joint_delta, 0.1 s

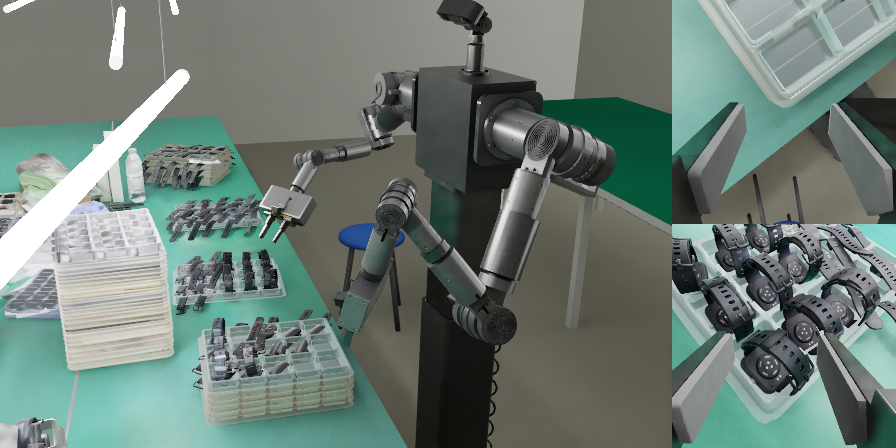R joints 92 -31 -102 -103 78 41 -32, 418 -418 101, 64 44 -63, 62 -78 9, 40. L joints -115 -80 100 -120 -40 125 4, 456 369 183, 12 -34 -93, -65 -74 18, 40. Camera 936 1619 903, -32 -88 -34, -94 34 0

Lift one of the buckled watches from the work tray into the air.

R600502460561582597394498 L499522485506441475565498
